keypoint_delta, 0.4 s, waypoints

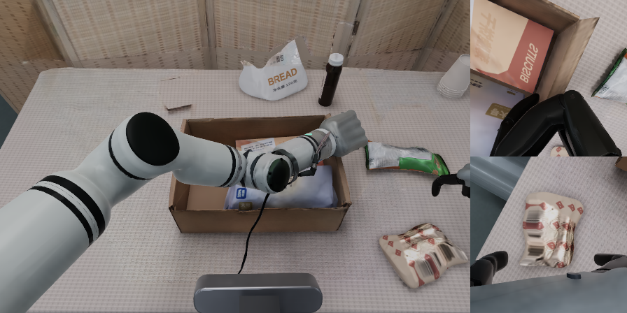R 401 567 279, -26 93 -25, -48 10 87, 87, tips -6 85 134, -14 157 140, -19 80 84, -35 83 78, -48 85 62. L 207 612 456, 4 100 2, 92 -5 38, 14, tips 24 98 112, 48 111 132, 34 80 72, 52 83 65, 65 78 56. Camera 713, -2 81 59, 100 3 0

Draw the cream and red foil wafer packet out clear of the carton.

R500500500503499493496501507t500500500i500500500 L504506501481502493507499504t500500500i500500500m500500500
